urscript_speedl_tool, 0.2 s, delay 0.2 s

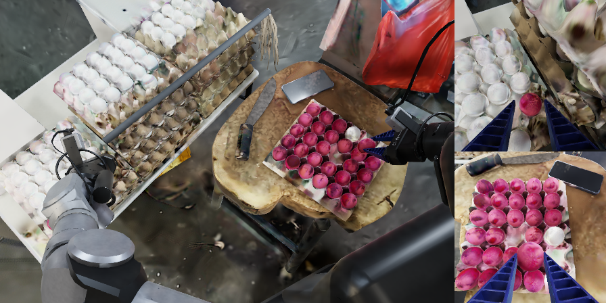R 388 750 353, -52 77 37, 59 1 81, 39. L -369 796 328, -29 68 67, 92 0 40, 45. Camera 984, 0 91 40, 100 0 0

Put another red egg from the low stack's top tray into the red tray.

speedl(in_tool([-0.063, 0.077, -0.041, 0.01, -0.06, 0.04]), a=5) # right
rq_move(173) # right
speedl(in_tool([0.000, 0.000, 0.000, 0.00, 0.00, 0.00]), a=5) # left
rq_move(142) # left
